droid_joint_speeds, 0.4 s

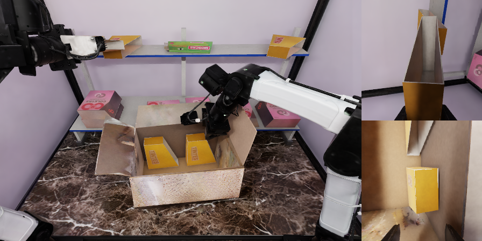R joints 49 108 108 -69 -2 -52, 306 -86 200, 23 28 -93, 96 9 26, 49. L joints -25 77 102 -41 -22 78, 374 302 466, 96 -2 -27, -27 -9 -96, 32. Camera -173 0 653, 76 1 -65, 0 -100 -1

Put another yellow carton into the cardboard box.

[0.02, -0.12, 0.17, -0.09, 0.25, -0.01, 0.45, -0.35, 0.05, 0.12, -0.44, -0.17, -0.33, 0.68]
